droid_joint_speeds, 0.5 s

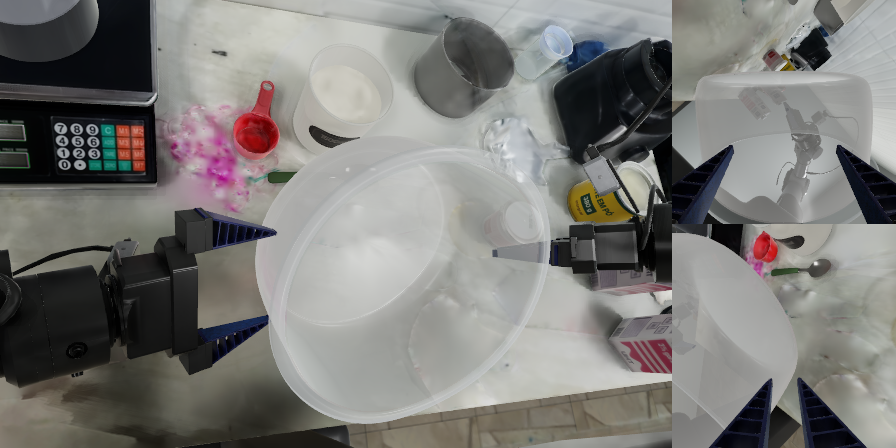R joints -2 -111 23 -127 -146 33 -110, 262 -215 205, 20 65 -73, 23 -76 -61, 27. L joints 16 46 -2 -119 122 61 41, 236 98 209, 24 -95 -22, 77 4 64, 103. Camera 152 196 708, 26 -33 -91, -8 -94 32

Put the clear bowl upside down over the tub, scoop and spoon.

[-0.39, 0.31, -0.12, 0.08, 0.46, 0.47, 0.74, 0.71, -0.08, -0.13, 0.19, 0.18, 0.18, 0.32, 0.55, 0.00]
